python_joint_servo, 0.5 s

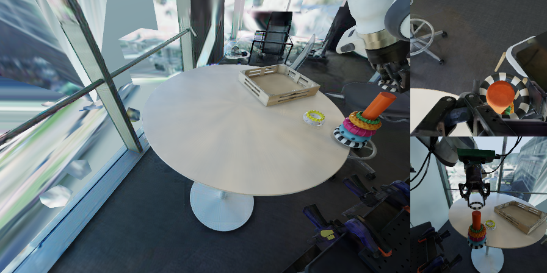R joints -2 -2 1 -130 -39 99 -43, 404 -167 231, -36 -61 -70, -86 50 1, 59. Camera 282 521 461, 61 -33 -72, -48 -88 1
arm.servo_j([-0.038, -0.028, 0.014, -2.265, -0.674, 1.734, -0.757])
arm.gripper.move(0.059)

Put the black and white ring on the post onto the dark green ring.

arm.servo_j([-0.050, -0.039, 0.001, -2.315, -0.697, 1.787, -0.750])
arm.gripper.move(0.019)
